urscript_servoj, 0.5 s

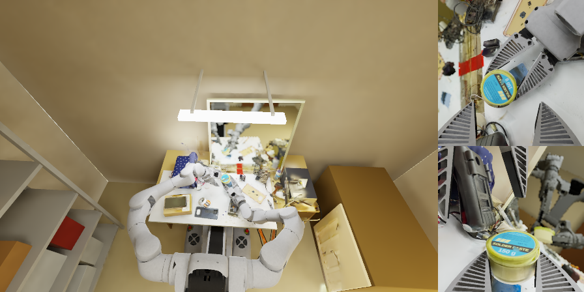R joints -15 -42 -131 -89 49 24 -46, 647 -60 57, 87 43 -23, 49 -74 47, 68. L joints 20 42 73 -102 -4 39 -53, 612 -2 125, 33 -41 -85, -90 13 -41, 91. Camera -96 -50 1313, 65 4 -76, 5 -100 -1
servoj([-0.2596, -0.7269, -2.2935, -1.5569, 0.8629, 0.4155, -0.8054]) # right
rq_move(110) # right
servoj([0.3491, 0.7265, 1.2662, -1.7886, -0.0617, 0.6879, -0.9262]) # left
rq_move(61) # left

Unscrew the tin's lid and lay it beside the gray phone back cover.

rq_move(197) # right
servoj([0.2834, 0.5915, 1.3230, -1.5748, -0.0283, 0.5670, -0.9896]) # left
